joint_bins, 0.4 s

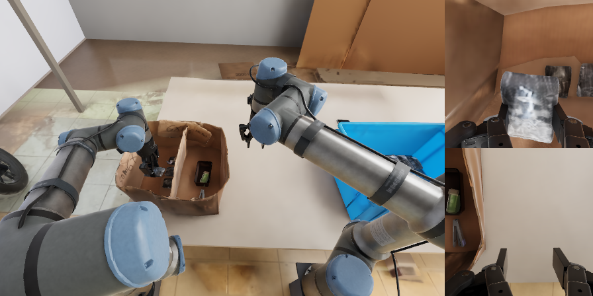R joints -41 -86 -93 -91 90 48, 403 -86 329, 0 0 -100, 1 -100 0, 48. L joints -72 -79 -120 -82 88 -70, 369 317 181, -15 -9 -98, 99 -6 -15, 43. Camera -122 42 917, 65 0 -76, 3 -100 3

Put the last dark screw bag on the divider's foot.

128 128 128 128 128 128 139 125 110 91 183 127 125 9
